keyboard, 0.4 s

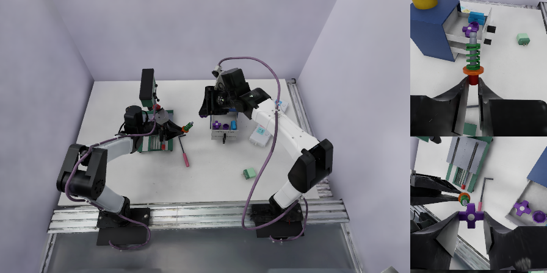R 7 690 521, -63 63 46, 78 48 41, 37. L -97 789 493, 97 14 22, 22 0 -98, 16. Camera 954, 1 86 51, 100 -1 0

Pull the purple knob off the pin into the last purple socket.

R> d20 f9 w5 i6 q15 l5 x37 L> x16
